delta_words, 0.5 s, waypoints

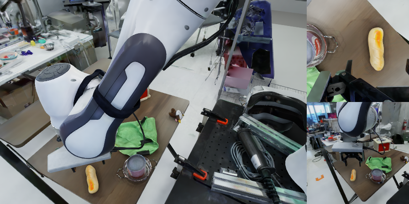R -201 536 321, 0 100 0, -95 0 -31, 85. Camera 630, 0 65 76, 100 0 0

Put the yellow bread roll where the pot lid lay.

R left 4 down 2 tipaway 0 close 1
